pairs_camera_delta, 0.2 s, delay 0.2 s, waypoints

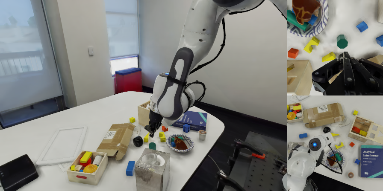R 43 206 824, -15 85 50, -67 28 -69, 0. Camera 597, -3 -93 -36

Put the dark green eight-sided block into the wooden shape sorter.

position x=+2 y=+24 z=+11 rotation rx=+0.1 ry=-0.2 rz=-0.3 grip=+53
